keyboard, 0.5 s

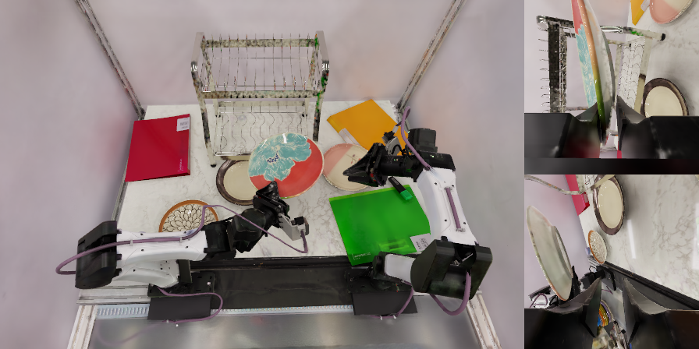R 249 731 445, -70 56 43, 56 82 -16, 27. L 27 717 392, 60 17 78, 10 95 -28, 13. Camera 970, -1 85 52, 100 1 0

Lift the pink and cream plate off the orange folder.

R> d27 f38 w8 i1 e13 l2 x1 L> a1 r64 w13 k1 q1 l12 x13
